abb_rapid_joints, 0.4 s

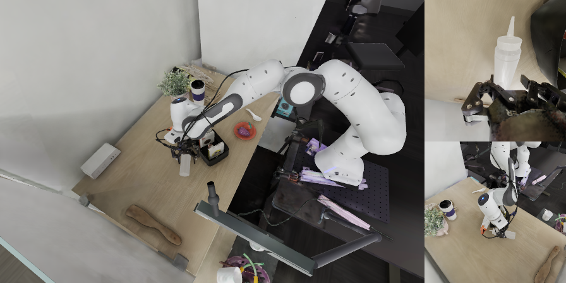R joints -1 65 29 -70 -3 125 -103, 660 314 33, -20 35 -91, -89 -46 2, 76. Camera 360 616 887, 24 -48 -85, -89 -45 0
MoveAbsJ [-1.1,65.4,29.4,-70.4,-3.3,125.1,-102.8], vmax, fine, tool0;
g_MoveTo 76.2;

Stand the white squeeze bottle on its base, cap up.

MoveAbsJ [0.2,66.1,28.1,-68.9,-4.0,126.3,-102.7], vmax, fine, tool0;
g_MoveTo 76.5;
